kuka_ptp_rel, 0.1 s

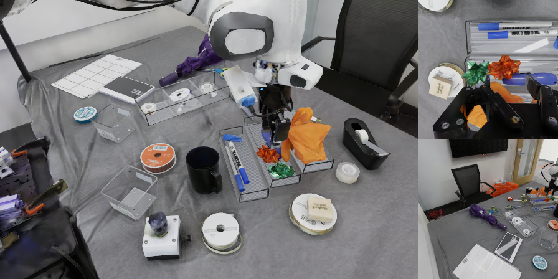R joints -25 56 -6 -63 3 120 -6, 676 -378 128, -1 -3 -100, 43 90 -3, 62. Camera 273 -745 601, 39 64 -66, 82 -57 -6

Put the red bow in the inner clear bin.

PTP_REL {A1 0.11, A2 -0.04, A3 -0.11, A4 -0.11, A5 -0.10, A6 0.12, A7 0.18}
GRIP(62.5)
